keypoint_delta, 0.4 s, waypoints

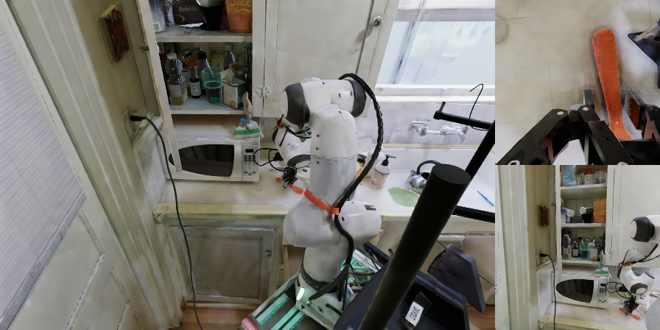R 196 925 1019, -25 93 26, 78 3 62, 38. Camera 940, 0 62 78, 100 0 0

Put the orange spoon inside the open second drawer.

R502506503538504526479500479
